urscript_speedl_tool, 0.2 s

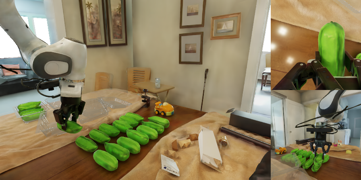R -278 320 636, -23 97 13, 46 -1 89, 46. Camera 435, 0 27 96, 100 2 0

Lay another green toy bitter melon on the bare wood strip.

speedl(in_tool([-0.127, -0.023, 0.065, -0.05, -0.06, 0.37]), a=5)
rq_move(235)
